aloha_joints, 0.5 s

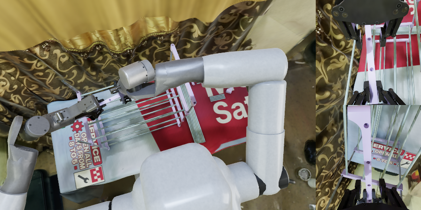R joints 117 10 -99 -91 -117 -55 -43, 377 121 470, 15 31 -94, -95 -22 -22, 32. L joints 71 90 -76 -121 -51 25 -53, 368 196 443, 31 -67 -67, -95 -22 -22, 13. Camera 121 44 1231, 23 -6 -97, -25 -97 0
[1.233, 1.564, -1.334, -2.112, -0.887, 0.442, -0.932, 0.18, 2.044, 0.173, -1.720, -1.580, -2.038, -0.961, -0.758, 0.45]

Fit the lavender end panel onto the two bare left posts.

[1.233, 1.564, -1.334, -2.112, -0.888, 0.442, -0.933, 0.00, 2.023, 0.133, -1.786, -1.554, -1.989, -0.908, -0.686, 0.44]
